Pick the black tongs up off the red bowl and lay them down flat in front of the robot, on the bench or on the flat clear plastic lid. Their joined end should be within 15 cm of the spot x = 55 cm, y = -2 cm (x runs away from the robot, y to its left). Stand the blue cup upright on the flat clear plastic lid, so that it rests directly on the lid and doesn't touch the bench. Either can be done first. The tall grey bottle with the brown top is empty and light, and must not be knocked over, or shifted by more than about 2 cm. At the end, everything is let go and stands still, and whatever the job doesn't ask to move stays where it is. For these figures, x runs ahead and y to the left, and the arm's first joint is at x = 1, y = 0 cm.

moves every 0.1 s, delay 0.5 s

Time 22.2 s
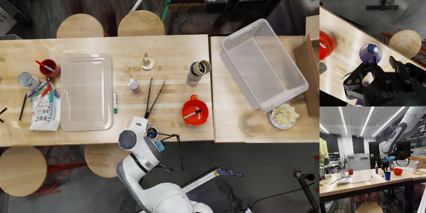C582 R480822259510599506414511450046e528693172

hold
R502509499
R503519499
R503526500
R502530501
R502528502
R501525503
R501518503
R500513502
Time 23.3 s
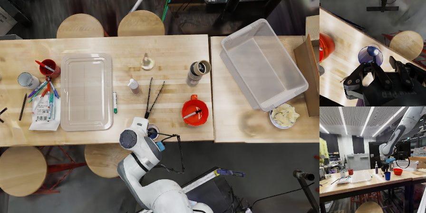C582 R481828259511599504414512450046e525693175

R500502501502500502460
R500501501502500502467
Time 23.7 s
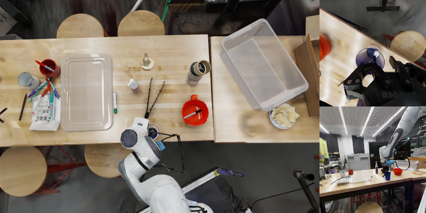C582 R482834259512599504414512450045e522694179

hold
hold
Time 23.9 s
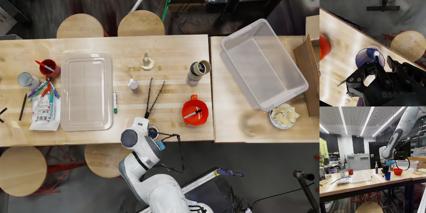C582 R482834259512599504414512450028e521694179

hold
hold
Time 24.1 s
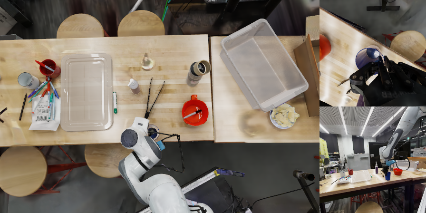C582 R482834259511599504414512450009e521694179

hold
hold
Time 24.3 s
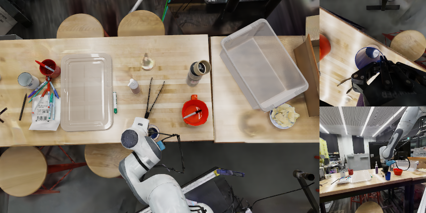C582 R482834259511599505414512450004e521694179

hold
R500492498
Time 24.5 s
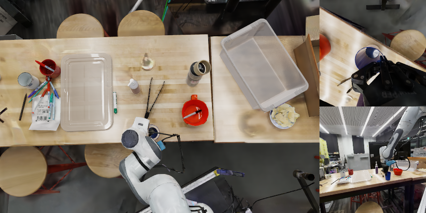C582 R482834260510599505414512450004e521694179

R500484498
R500468498
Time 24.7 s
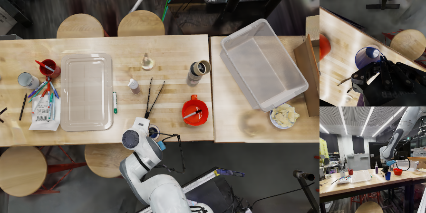C582 R482834260510599506414511450004e522694179

R499452498
R498455499
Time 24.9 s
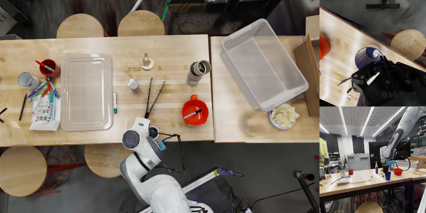C582 R482834260510599506414511450004e522694179

R497464499
R497477498
R497487498
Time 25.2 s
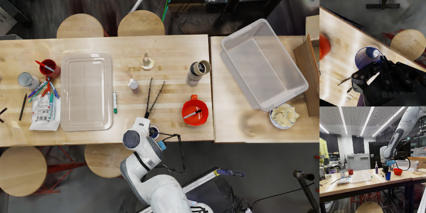C582 R482834260509599506414511450004e523694178

R497492498
R497493498
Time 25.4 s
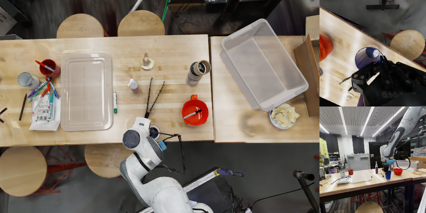C582 R483829260509599505414511450004e525693176

R497493499
R497493501
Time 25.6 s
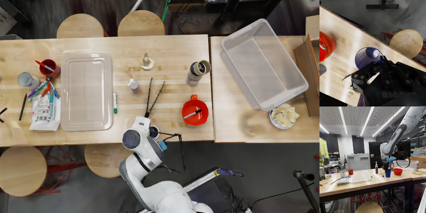C582 R482824260509599506414510450004e528693173

R498495501
R498497501
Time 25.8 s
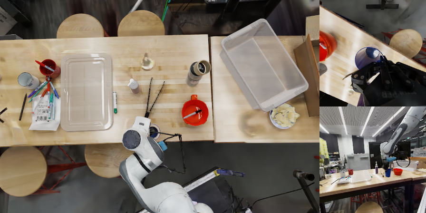C582 R482824260508599506414510450004e528693172

hold
hold
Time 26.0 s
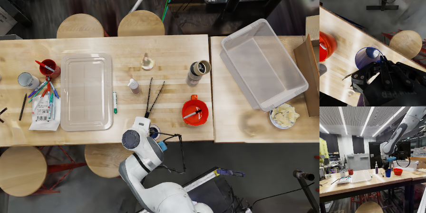C582 R482823259509599505414511449004e528693172

hold
hold
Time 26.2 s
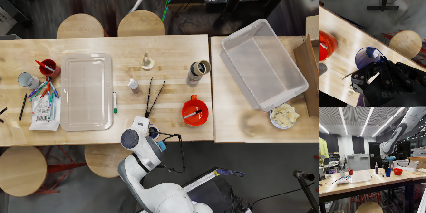C582 R482823259510599505415511449004e528693172

hold
hold
